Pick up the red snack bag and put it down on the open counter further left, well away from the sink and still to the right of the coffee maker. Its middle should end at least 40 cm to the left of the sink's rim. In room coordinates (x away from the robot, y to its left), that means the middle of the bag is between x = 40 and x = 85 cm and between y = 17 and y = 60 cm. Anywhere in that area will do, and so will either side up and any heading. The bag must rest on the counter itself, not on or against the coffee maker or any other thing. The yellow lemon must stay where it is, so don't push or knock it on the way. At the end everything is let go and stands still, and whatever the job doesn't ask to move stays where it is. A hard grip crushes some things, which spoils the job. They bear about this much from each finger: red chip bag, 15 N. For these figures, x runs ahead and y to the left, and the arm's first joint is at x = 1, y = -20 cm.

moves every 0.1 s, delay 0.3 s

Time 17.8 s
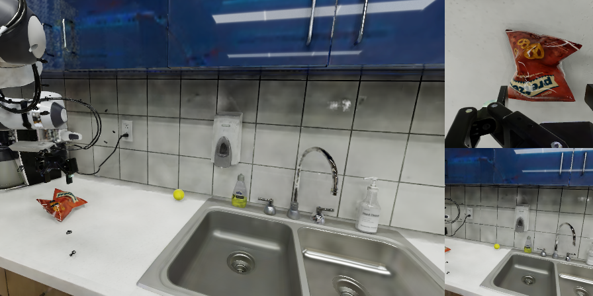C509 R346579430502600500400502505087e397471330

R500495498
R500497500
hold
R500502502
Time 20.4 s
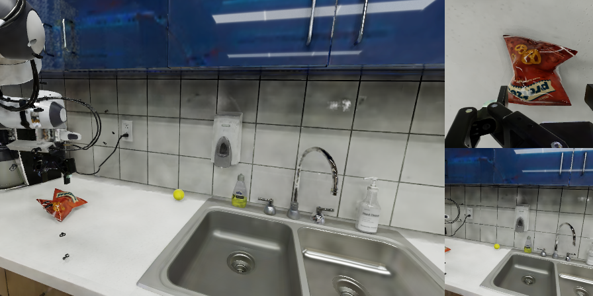C509 R345578428499600500400499504087e398469329

hold
hold
hold
hold
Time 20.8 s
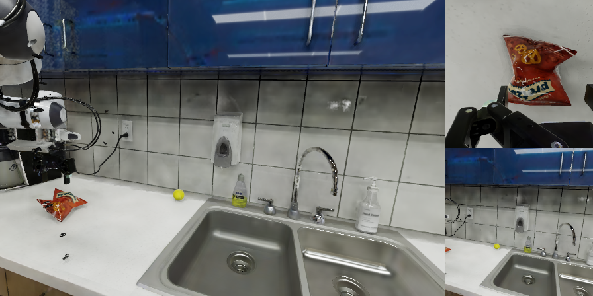C509 R345578428499600500400499504087e398469329

done
